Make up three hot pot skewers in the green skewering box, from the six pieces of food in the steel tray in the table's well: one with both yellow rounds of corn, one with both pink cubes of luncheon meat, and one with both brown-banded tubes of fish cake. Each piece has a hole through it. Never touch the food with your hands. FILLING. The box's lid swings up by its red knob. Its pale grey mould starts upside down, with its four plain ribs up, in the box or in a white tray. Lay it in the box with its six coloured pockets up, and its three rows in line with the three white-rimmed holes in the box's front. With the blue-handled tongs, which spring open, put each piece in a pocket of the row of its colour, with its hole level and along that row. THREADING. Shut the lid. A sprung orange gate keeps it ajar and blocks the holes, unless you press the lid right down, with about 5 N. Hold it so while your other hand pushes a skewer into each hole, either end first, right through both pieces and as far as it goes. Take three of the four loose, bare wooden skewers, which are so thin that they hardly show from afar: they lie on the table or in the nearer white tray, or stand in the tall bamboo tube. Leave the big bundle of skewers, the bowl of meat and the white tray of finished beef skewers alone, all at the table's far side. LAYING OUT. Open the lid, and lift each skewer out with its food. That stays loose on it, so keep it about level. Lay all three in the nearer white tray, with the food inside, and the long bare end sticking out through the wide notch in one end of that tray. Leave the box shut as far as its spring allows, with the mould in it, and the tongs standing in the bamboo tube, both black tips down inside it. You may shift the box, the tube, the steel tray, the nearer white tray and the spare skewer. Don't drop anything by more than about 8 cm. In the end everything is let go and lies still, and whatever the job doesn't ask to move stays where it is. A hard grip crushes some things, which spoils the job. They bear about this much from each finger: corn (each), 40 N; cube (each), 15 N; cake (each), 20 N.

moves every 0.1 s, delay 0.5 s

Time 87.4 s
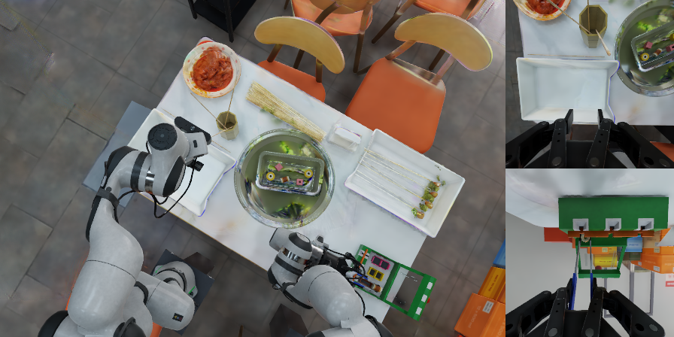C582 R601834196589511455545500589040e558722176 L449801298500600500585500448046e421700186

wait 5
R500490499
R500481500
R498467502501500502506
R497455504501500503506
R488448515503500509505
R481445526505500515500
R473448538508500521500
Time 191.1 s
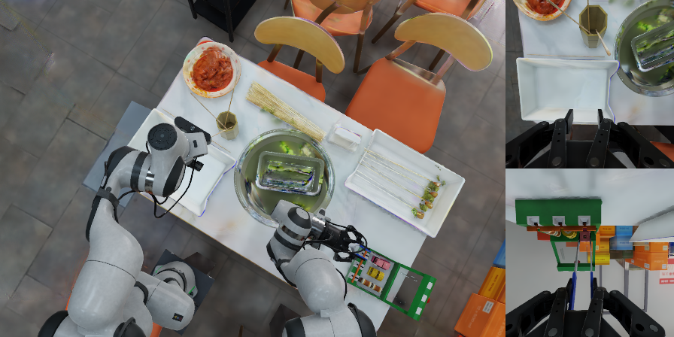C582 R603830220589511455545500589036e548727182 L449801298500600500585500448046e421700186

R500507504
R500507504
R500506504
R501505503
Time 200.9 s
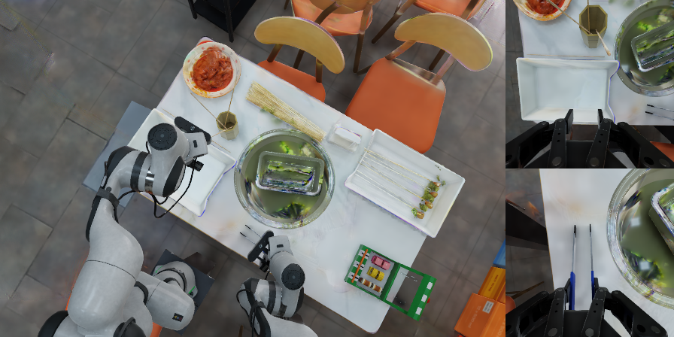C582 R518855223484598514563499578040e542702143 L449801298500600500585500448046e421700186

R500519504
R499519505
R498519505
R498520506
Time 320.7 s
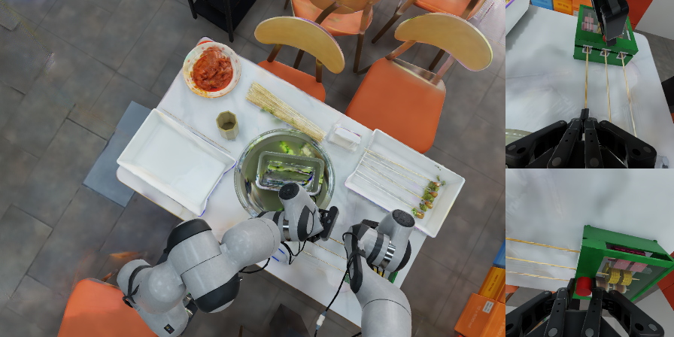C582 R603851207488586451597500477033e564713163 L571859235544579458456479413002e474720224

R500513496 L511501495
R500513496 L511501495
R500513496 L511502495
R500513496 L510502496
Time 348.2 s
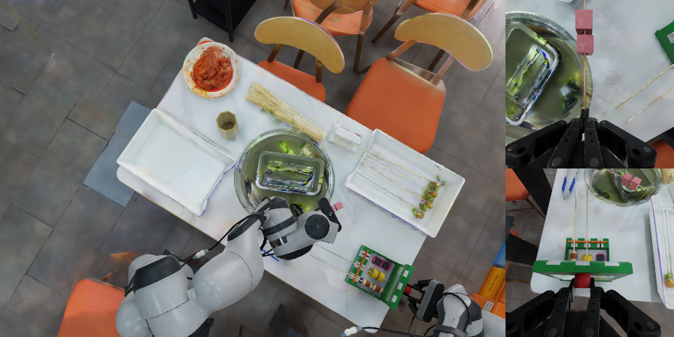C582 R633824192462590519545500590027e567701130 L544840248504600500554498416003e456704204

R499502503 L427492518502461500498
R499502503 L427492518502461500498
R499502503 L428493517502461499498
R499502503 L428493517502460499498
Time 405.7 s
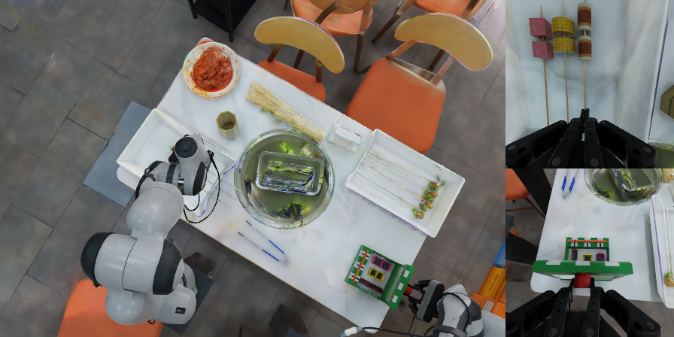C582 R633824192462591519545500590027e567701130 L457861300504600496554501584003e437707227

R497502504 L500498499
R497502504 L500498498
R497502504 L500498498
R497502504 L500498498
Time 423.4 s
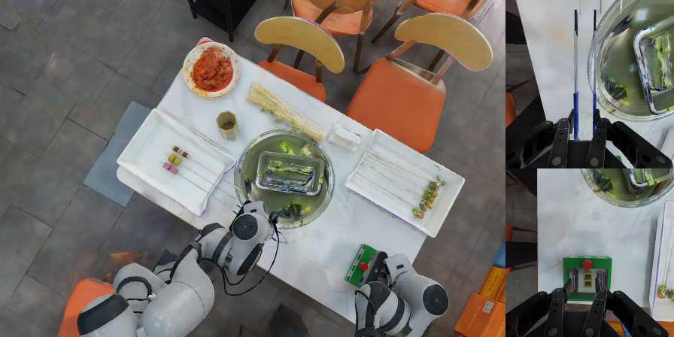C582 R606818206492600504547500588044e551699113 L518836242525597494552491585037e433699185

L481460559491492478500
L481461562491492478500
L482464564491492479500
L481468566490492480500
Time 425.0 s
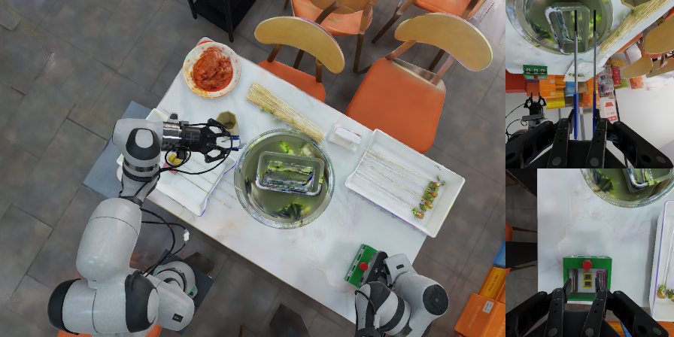C582 R606818206492600504547500588044e551699113 L491781312595532499505488599037e426701208

L492531528492500494500
L497534516493501497500
L499534509494502498500
L500526505495502499500
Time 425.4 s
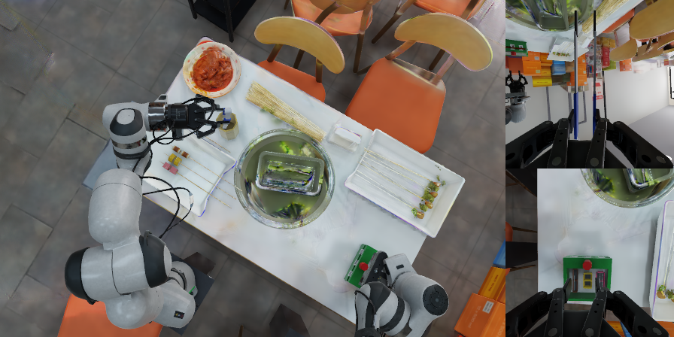C582 R606818206492600504547500588044e551699113 L484775331599511506495493600037e431706226

L500520503496502499500
L499515503496502500500
L499513502496502500500
L499513502496501500500
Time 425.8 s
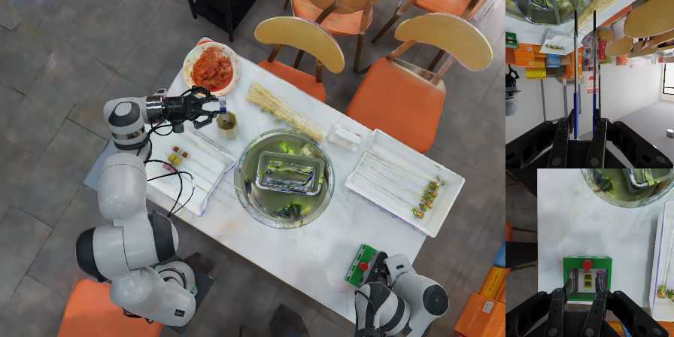C582 R606818206492600504547500588044e551699113 L482780339600504508492497600037e433711236

L499514501496501500500
L499513501496501500500
L500510501497502500500
L500506501
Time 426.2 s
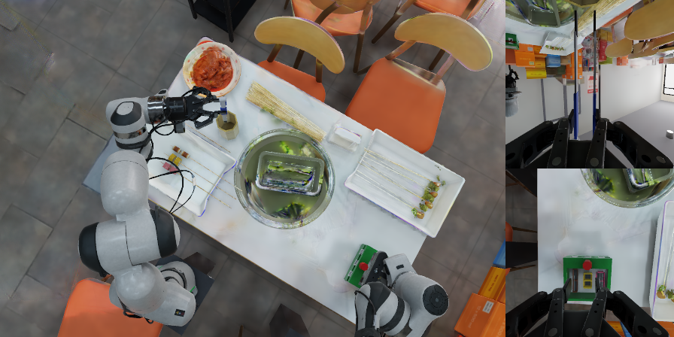C582 R606818206492600504547500588044e551699113 L482782340600504507493497600037e433713239

hold
hold
L500497499
L500497498
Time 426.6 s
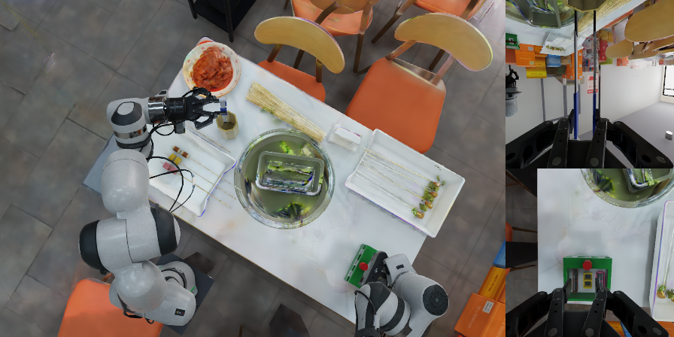C582 R606818206492600504547500588044e551699113 L482785340600504507493499600037e433714240

L500498497
L500499497
L500499497
L498508496
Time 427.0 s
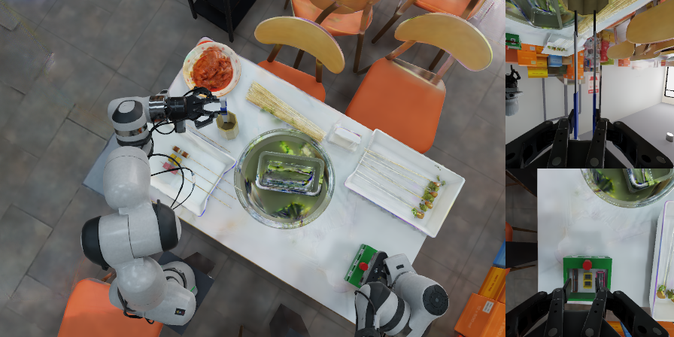C582 R606818206492600504547500588044e551699113 L482786341600503506494500600037e433715242

L497516496500500499500
L497530497
L498542497
L499551498
L500555499
L500554501503500499500
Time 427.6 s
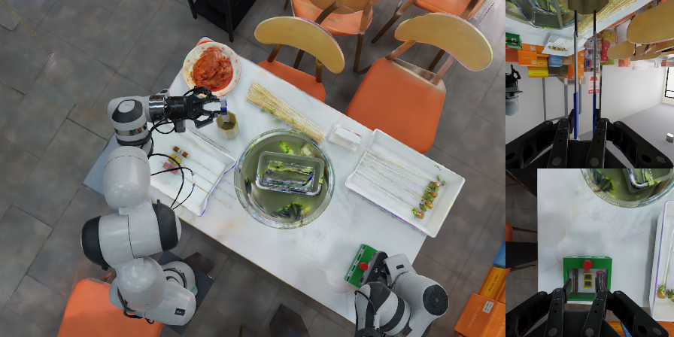C582 R606818206492600504547500588044e551699113 L482786341600504506494501600037e433716242

L500550503503499499500
L500535506503499499500
L500530508504499498500
L501526508504499498500
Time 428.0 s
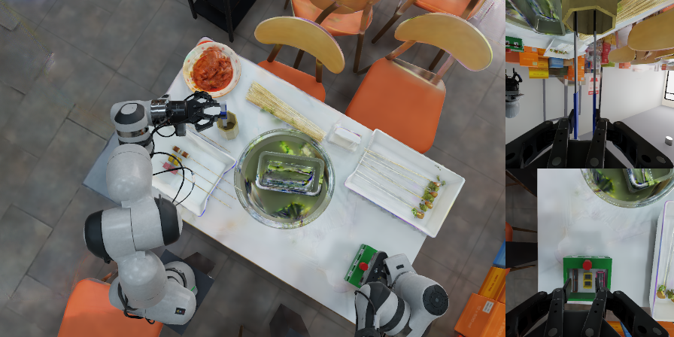C582 R606818206492600504547500588044e551699113 L481796340600504505495503600037e434719246

L501524508504498498500
L500523508504498498500
L500521507503498498500
L500518507503498498500
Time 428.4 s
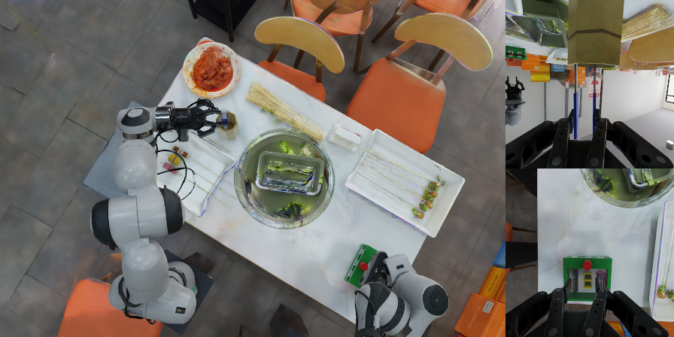C582 R606818206492600504547500588044e551699113 L481810338600505504496504600037e434725252

L500515507504498498500
L500511507504498498500
L500510507504498498500
L500510507503498498500
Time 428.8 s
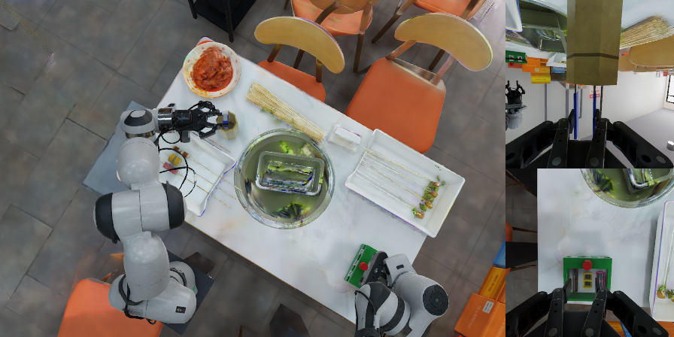C582 R606818206492600504547500588044e551699113 L481817338600505504496503600037e434729256

L500512506503498498500
L500511506503498498500
L501509506504498498500
L501507506504498498500
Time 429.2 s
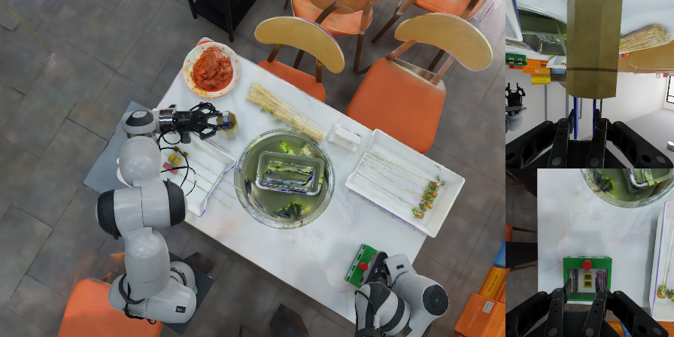C582 R606818206492600504547500588044e551699113 L481820338600505504496503600037e434731257

L501505507504498498500
L500504506504498498500
L500503506503498498500
L500503506503497498500
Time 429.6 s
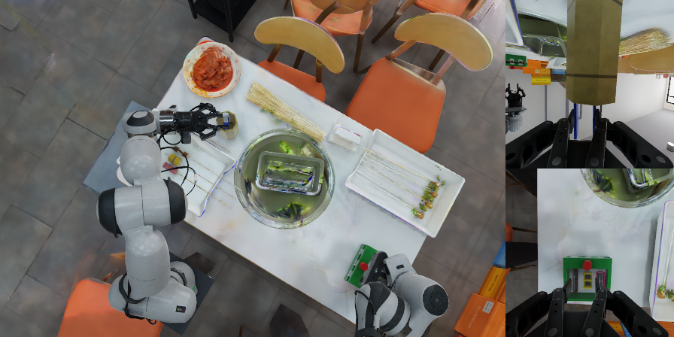C582 R606818206492600504547500588044e551699113 L481822338600505504496504600037e434732258

L500504505503498498500
L500503503
L500502501
hold
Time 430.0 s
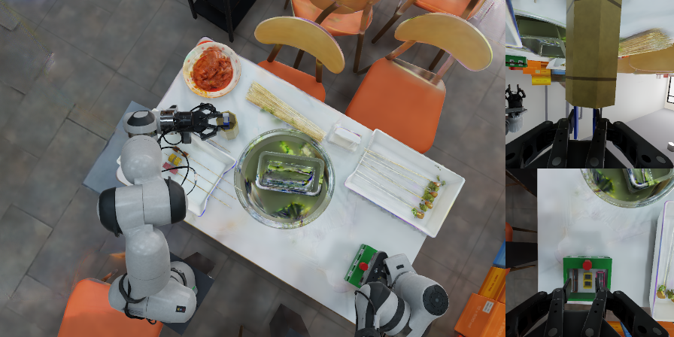C582 R606818206492600504547500588044e551699113 L481823339600505504496503600037e434733259

hold
L500498500
hold
hold
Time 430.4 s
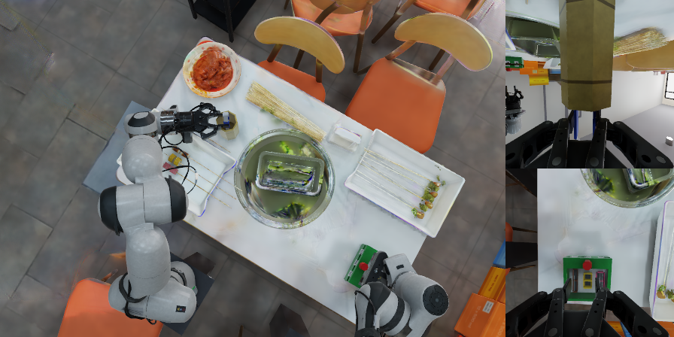C582 R606818206492600504547500588044e551699113 L481824340600503506494500600037e434734260

hold
L500499499499500501530
L500499499499500501530
L500499499499500501529
L500499499499500501517
L500499499499500501505
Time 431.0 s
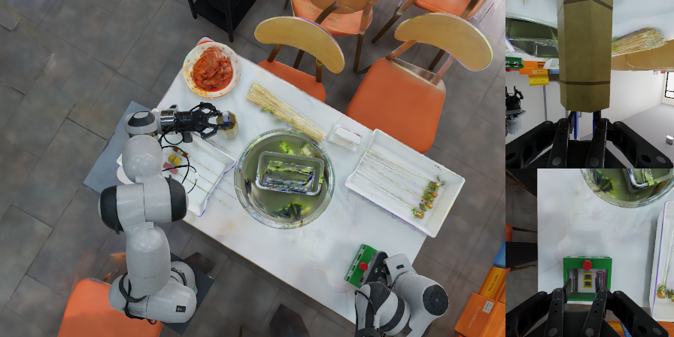C582 R606818206492600504547500588044e551699113 L481824340600502506494500600037e434735260

hold
hold
hold
hold
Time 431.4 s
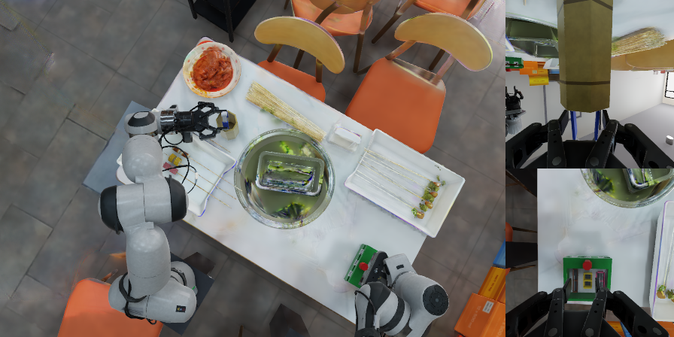C582 R606818206492600504547500588044e551699113 L481824340600502506494500600064e434735260

hold
L500502498
L500502498
L500502498
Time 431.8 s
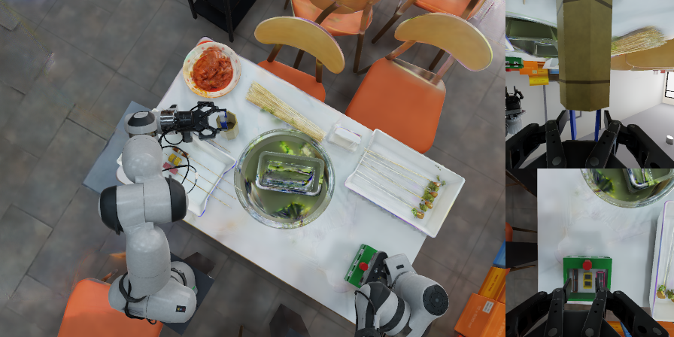C582 R606818206492600504547500588044e551699113 L481824340600502506494500600067e434734260

L500501498
L492498498
L484494497
L471489497
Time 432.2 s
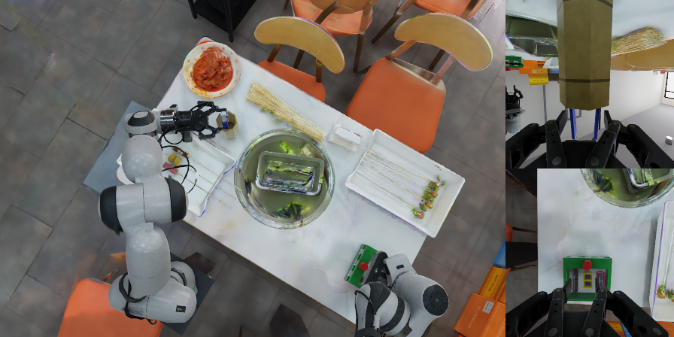C582 R606818206492600504547500588044e551699113 L481823341600502506494500600067e434734260

L461485497
L456477497
L456472496
L462461496
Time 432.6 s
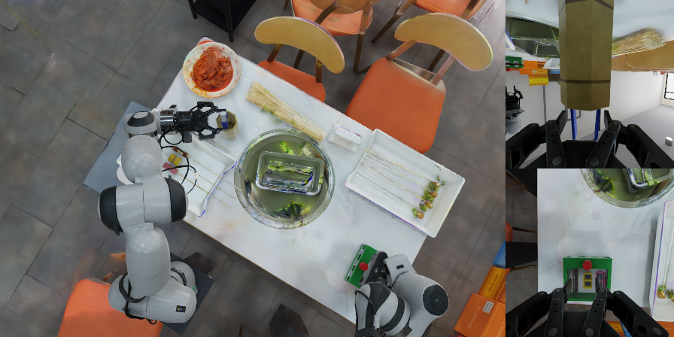C582 R606818206492600504547500588044e551699113 L481824340600503506494501600067e434734260

L468452497
L477453497
L483458497
L491473497
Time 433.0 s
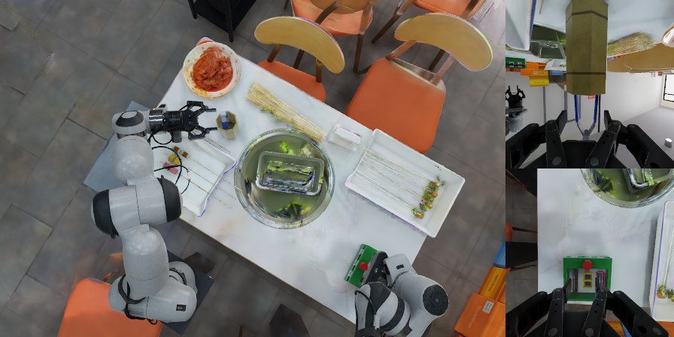C582 R606818206492600504547500588044e551699113 L470820340600505506494501600067e430732258

L496486496
L498496496
L499500497
L499500497
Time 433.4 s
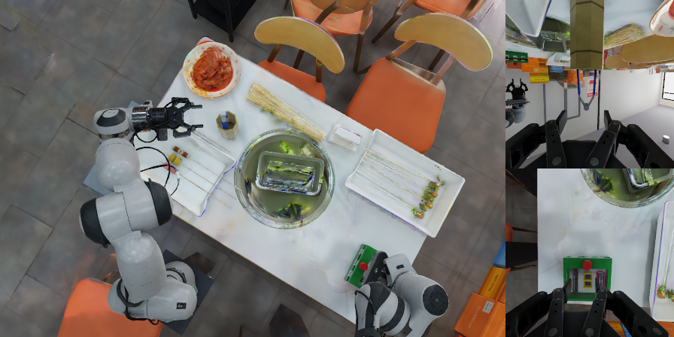C582 R606818206492600504547500588044e551699113 L460808340600505507493501600067e426727254

L499499498
hold
L498501500
L498502501
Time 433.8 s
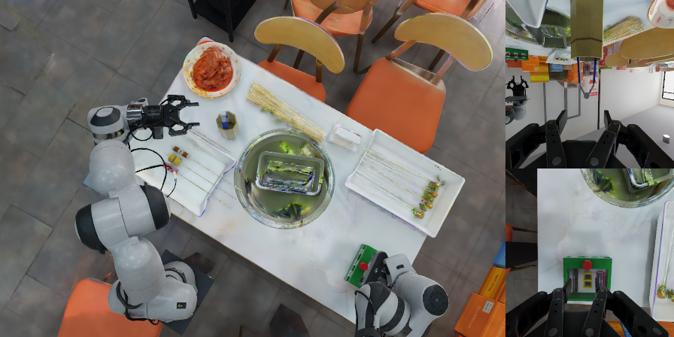C582 R606818206492600504547500588044e551699113 L459803340600505507493501600067e425724252

L498503501
L499503502
L500502502
L500501502
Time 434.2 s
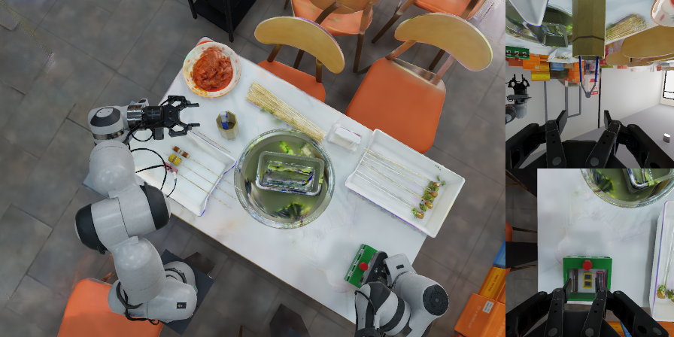C582 R606818206492600504547500588044e551699113 L459803339600504506494501600067e425724252

L500500502
hold
hold
hold
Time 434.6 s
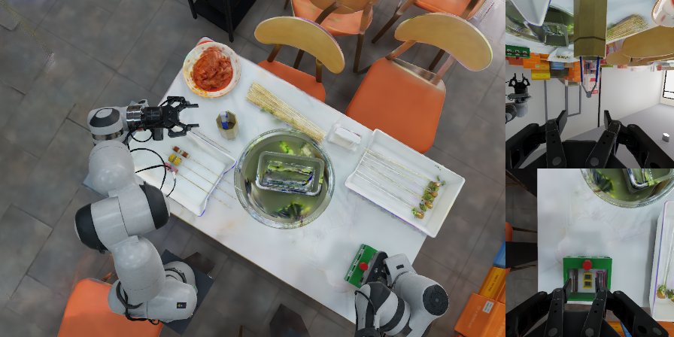C582 R606818206492600504547500588044e551699113 L459803338600503506494502600067e425725252

hold
hold
hold
hold
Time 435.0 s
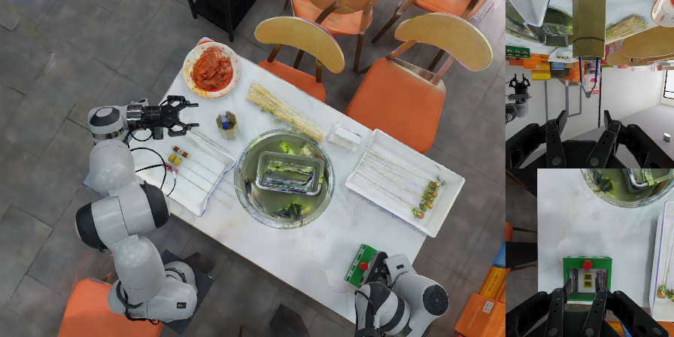C582 R606818206492600504547500588044e551699113 L459803339600503506494501600067e425725252

hold
hold
hold
hold
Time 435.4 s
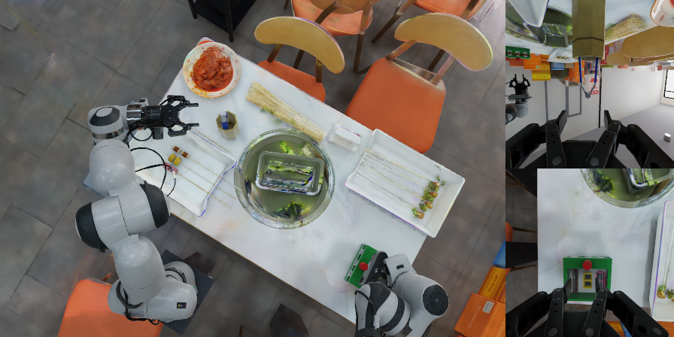C582 R606818206492600504547500588044e551699113 L459803339600503506494501600067e425725253

hold
hold
hold
hold
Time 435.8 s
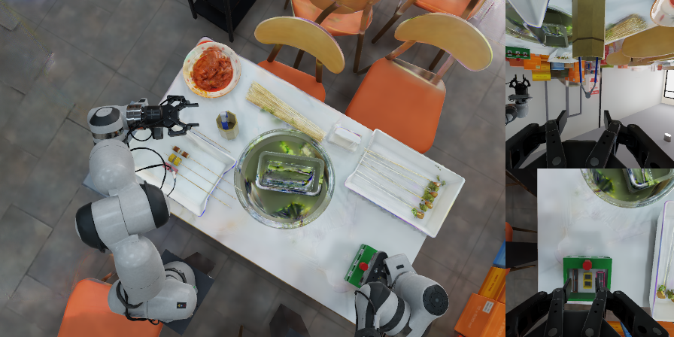C582 R606818206492600504547500588044e551699113 L459803339600503505495501600067e425725253

done
